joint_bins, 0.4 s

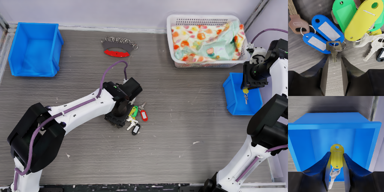R joints -26 124 108 -57 -5 -25, 416 -505 75, 30 -4 -95, -1 -100 4, 21. L joints -45 121 88 -51 -3 -19, 270 30 14, 11 -5 -99, -43 -90 0, 24. Camera 12 -16 849, 41 -7 -91, -1 -100 7

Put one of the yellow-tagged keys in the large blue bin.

128 132 128 128 128 129 48 128 130 127 129 129 130 69
